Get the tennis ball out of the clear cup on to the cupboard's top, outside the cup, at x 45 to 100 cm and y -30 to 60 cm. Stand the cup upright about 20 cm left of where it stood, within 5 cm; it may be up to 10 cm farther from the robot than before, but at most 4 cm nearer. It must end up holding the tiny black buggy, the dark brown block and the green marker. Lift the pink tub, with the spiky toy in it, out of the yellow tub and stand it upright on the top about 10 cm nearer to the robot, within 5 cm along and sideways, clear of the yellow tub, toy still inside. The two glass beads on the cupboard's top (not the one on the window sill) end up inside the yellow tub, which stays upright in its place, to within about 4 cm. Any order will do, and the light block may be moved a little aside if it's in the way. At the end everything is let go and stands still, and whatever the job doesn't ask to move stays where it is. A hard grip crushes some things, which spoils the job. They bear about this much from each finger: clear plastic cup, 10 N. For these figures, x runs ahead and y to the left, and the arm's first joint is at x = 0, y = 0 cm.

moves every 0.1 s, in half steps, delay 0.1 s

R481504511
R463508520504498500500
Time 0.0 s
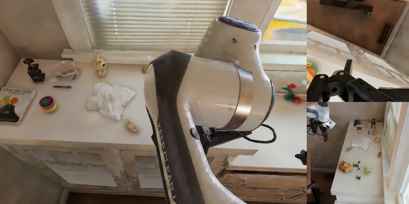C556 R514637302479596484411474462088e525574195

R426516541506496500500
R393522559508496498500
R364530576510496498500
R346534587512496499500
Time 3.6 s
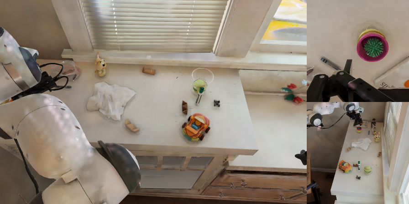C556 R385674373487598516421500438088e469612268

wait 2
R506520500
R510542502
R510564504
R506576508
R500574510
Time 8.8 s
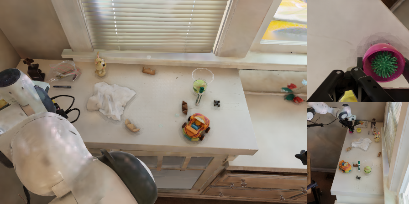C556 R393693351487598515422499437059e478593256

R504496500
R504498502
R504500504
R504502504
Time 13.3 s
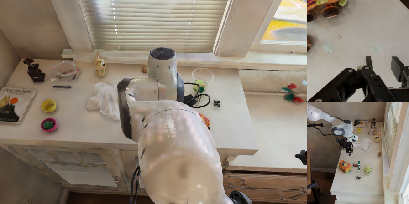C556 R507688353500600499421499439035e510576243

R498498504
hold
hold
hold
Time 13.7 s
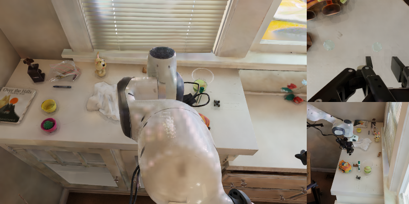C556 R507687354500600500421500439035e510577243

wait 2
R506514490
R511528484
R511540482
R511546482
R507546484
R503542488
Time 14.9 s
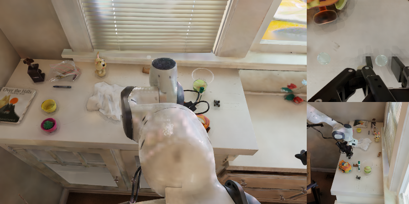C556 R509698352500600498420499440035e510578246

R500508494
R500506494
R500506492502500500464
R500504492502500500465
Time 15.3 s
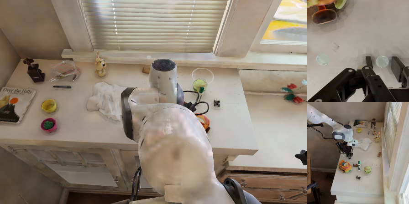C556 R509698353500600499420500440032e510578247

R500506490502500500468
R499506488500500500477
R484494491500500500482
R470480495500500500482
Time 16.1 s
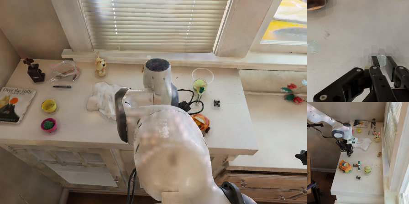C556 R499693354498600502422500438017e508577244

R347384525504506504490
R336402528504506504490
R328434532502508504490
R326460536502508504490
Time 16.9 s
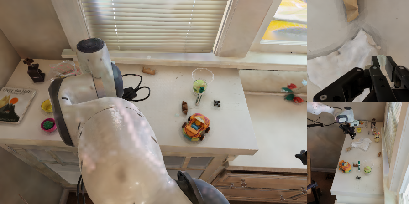C556 R448678360492599510422500437017e498580247

R317490557504506502490
R315490557504506502490
R317490557504506500490
R317492555504508500490
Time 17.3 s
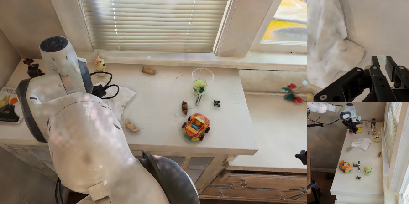C556 R421678365487598513422498437017e488588255

R333502554504508498490
R347512553504508498490
R376534550504508496490
R396548547504508494490
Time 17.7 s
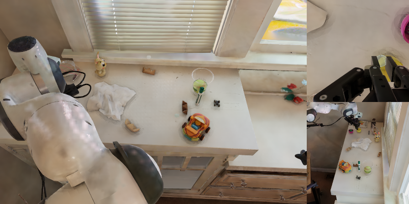C556 R397681369484598514422496437017e477599263

R424546540502506492490
R442538533502506492490
R467514526502506492490
R483496521504506492490
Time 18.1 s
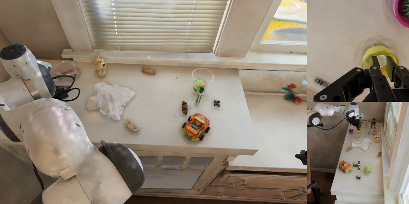C556 R387690372484598514422496437017e471609268

R493482516502506492490
R498478510502508492490
R500478508502508492490
R500482508502506492490
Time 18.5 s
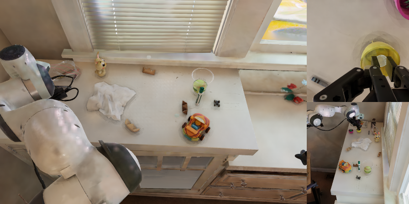C556 R387690373485598515422497438017e469612269

R498484506502506494490
R494486508
R496488506
R498492506
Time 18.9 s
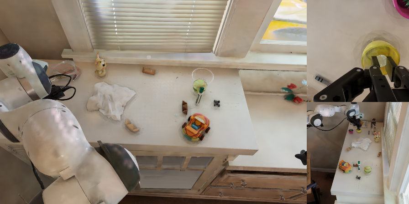C556 R386689374488598516420500440017e469613269

R500496504
hold
hold
hold
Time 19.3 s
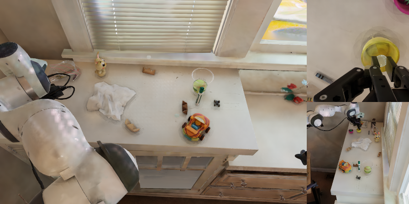C556 R386688374488598516420500440017e468614269

hold
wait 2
R500500498500498500514
R502500498500498500511
R518486499500502500511
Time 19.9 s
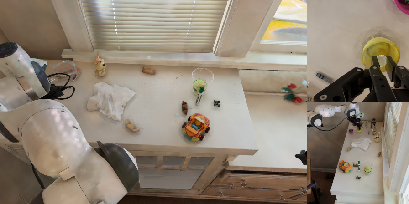C556 R386688374488598516420500440025e468614269

R532472500500504500500
R566450499498510500500
R596432495498516502500
R639432489496522502500
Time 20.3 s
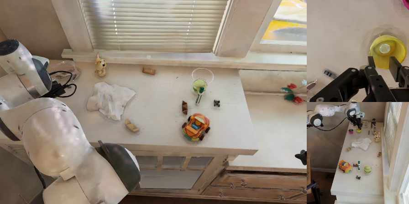C556 R391684377489598518418502443029e471610268

R669438482494524502500
R685452477494526504519
R689466473494528506519
R686474471496528506516
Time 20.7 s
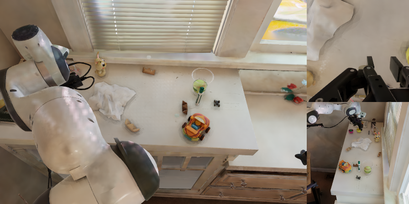C556 R417675380494598518411503454040e480598264

R680480468496528508506
R676480468498528508500
R672480470500528510500
R670478472500528510500
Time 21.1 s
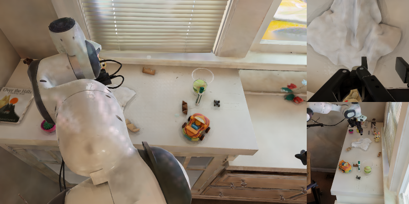C556 R446671381498598517406504467047e491589258

R669478474502528510500
R667478476502528510500
R665480480502528510500
R663480482504526510500
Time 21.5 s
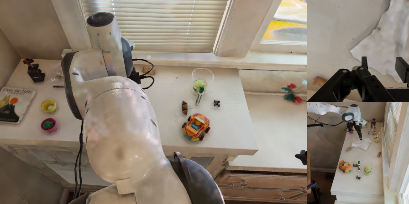C556 R475667380501598517402504482047e499583253

R661480484504526510500
R661480486504524510500
R661480488504524510500
R659480489504522508500
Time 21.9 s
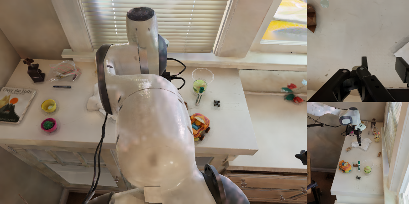C556 R503663381503598518400504498047e506580250

R659482489504520508500
R657482489504520508500
R657480491504520508500
R644482497504518508500
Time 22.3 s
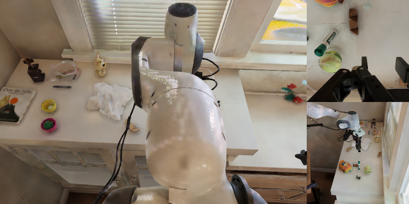C556 R530660381506598519401504513047e511580250

R632484500504516508500
R600498503502512508500
R574514507502508506500
R536532510500502506500
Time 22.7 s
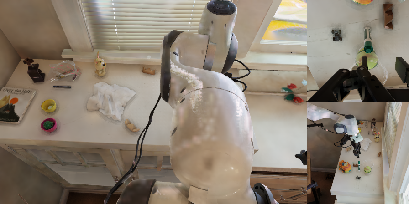C556 R550658379507598520403502523047e515580251

R510544510
R497536512502496506500
R495524514504496504500
R495512514504494504500
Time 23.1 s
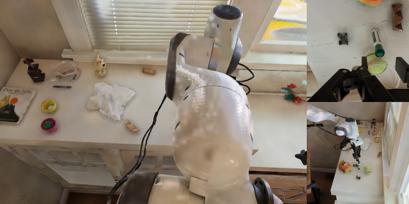C556 R552662379507598518403502524047e515581252

R497506512506494504500
R495504512506494504500
R495504512506496504500
R498506508504496504500
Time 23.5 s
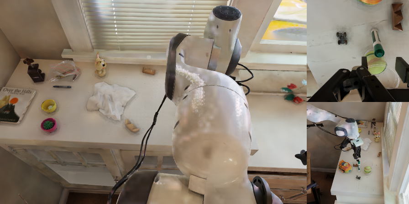C556 R551662380506598519403502523047e515581253

R500506504
R500506502
hold
hold
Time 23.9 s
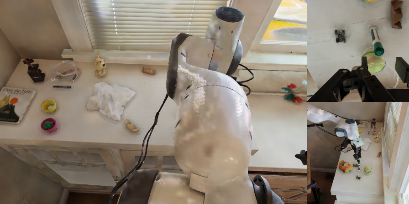C556 R552663381505598520402500522047e516582253

hold
hold
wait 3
R498516492
R499532488
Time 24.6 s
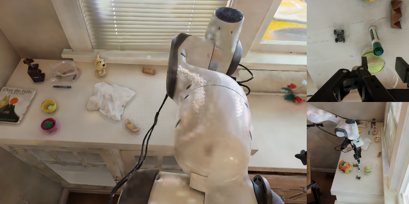C556 R551663381504598520402500522047e516582253

R498548490
R496556492
R498552498
R498548504
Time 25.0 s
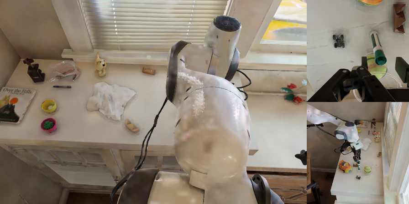C556 R551671380505598520402500522047e516582254

R500530504
R500516504
R500504502
hold
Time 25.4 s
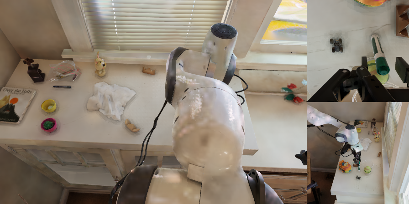C556 R551675380505598520402500522047e515583255

R500500500500500500460
R500498500500500500460
R500500500500500500460
R500500500500500500466
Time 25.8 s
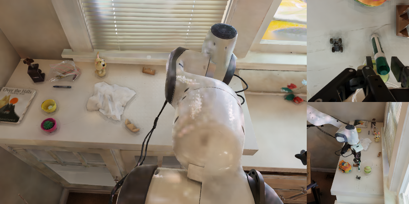C556 R551675380505598520402500522024e515583255

R500500500500500500475
R500500500500500500482
R500482500500500500482
R500466500500500500482
R517454485
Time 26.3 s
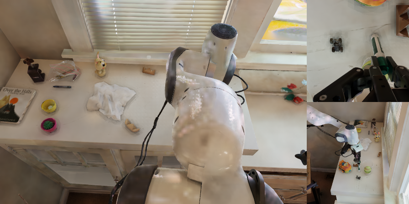C556 R551674381505598520402500522018e516583255

R533448470
R565456437
R590466410
R607478387
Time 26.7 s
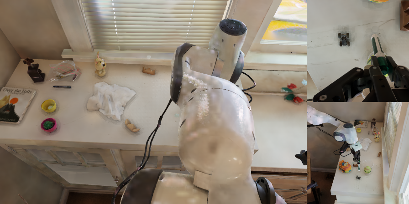C556 R559668378505597523403500522018e518581251

R610486375
R598492380
R583496392
R552506418
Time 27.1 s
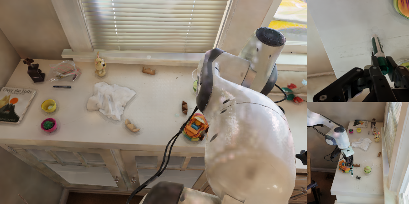C556 R577667363505598522403499523018e521578245

R529516441
R508526464
R501532480
R499532488
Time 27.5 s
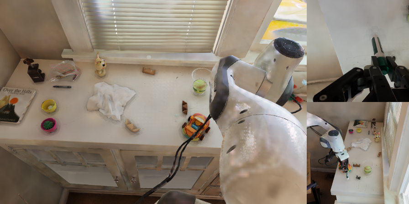C556 R581670357504598520403499522018e523577241

R498530492
R500526494
R500522498
R500516500
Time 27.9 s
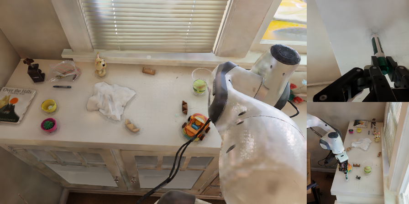C556 R581673356504598520402499522018e523577241

R500510500
R498508500
R498506500
R498504500
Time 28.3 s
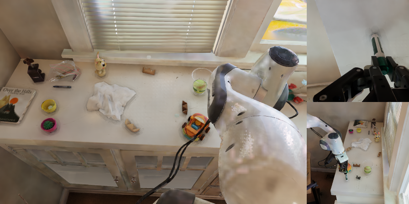C556 R581674356504598520402500522018e523577242

R498504502
hold
hold
hold
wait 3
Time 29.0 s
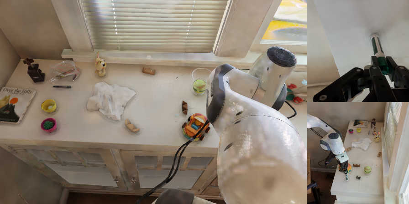C556 R580675356504598520402500522018e522577242

R504500498
hold
hold
hold
hold
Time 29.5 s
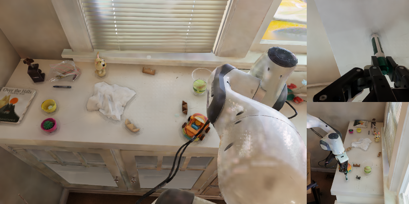C556 R581675356505598520402500522018e522577242

R500500500500500500526
R500498500500502500526
R500498500500502500526
R500500500500502500518
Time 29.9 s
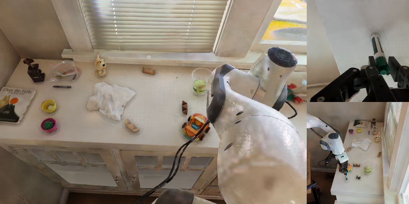C556 R581675356505598520402500522035e522577242

R498478496500500500509
R496456492
R495426484
R493402476
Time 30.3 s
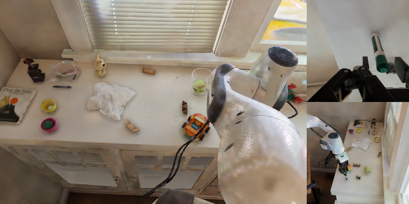C556 R581672356505598522402500522044e522576240

R481420475494490498491
R469446481492480498491
R446476489486460493494
R430496497484442489500
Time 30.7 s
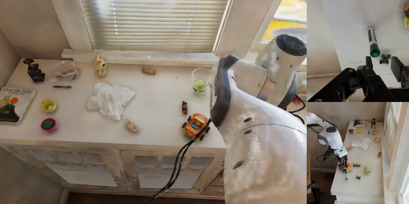C556 R577662355504597522401501514035e522575236

R414502504481424487500
R404504507479410485500
R402504507479402485500
R403502509479400485500
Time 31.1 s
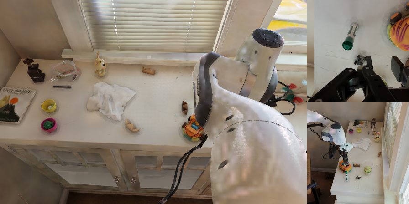C556 R562664358502599517404506473035e520575237

R407502512481398487500
R409502514481398487500
R409510516480398489500
R407518518480398489500
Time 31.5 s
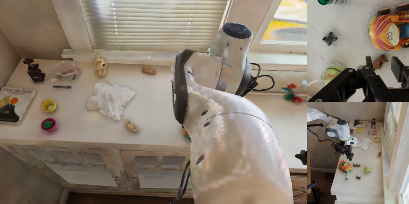C556 R546666360500599511430508429035e517575239

R411548520480406491500
R415574520482414493500
R431592517484432495500
R443600517488446495500
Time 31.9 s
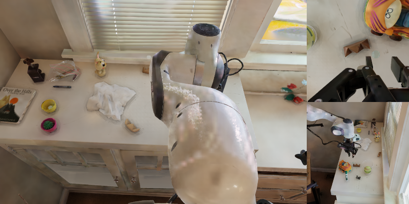C556 R531675362500600503468503405035e514578245

R461582518494462498500
R471562517496472500500
R486534509498482502500
R492510508500488502500
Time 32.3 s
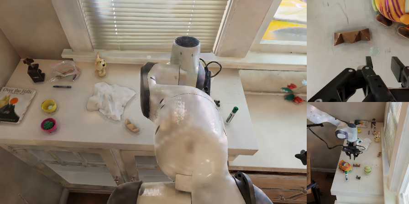C556 R525688364501600499483499401035e512581252

R496496506502494502500
R496492506
R496492504
R496492504
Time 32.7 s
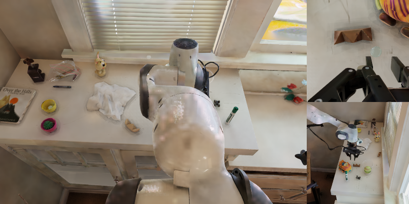C556 R525688364502600499485500401035e512581252

R496492504
R498494502
R500494500
R502496498
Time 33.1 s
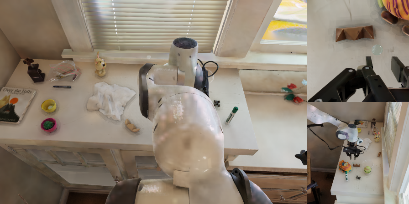C556 R525688365501600500486500401035e512581252

hold
hold
hold
hold
